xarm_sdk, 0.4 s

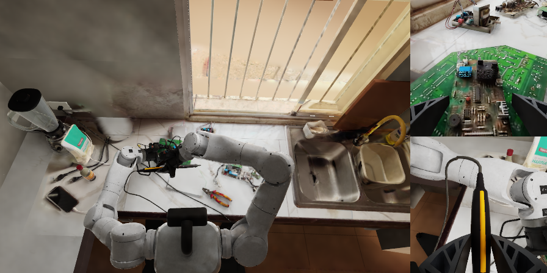R 323 141 279, -13 73 -68, 99 17 0, 21. L 520 144 28, 36 -73 -58, -90 -44 0, 83. Camera -82 -39 1280, 50 -3 -87, -2 -100 2
right.set_servo_cartesian([322.5, 141.1, 278.8, 180.0, -47.4, 99.9])
right.set_gripper_position(200)
left.set_servo_cartesian([520.2, 143.8, 28.2, 179.9, -54.8, -63.7])
left.set_gripper_position(783)

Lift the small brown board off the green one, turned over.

right.set_servo_cartesian([322.6, 141.1, 278.7, 179.9, -47.4, 99.9])
right.set_gripper_position(0)
left.set_servo_cartesian([521.9, 140.9, 24.4, 180.2, -54.7, -63.9])
left.set_gripper_position(746)
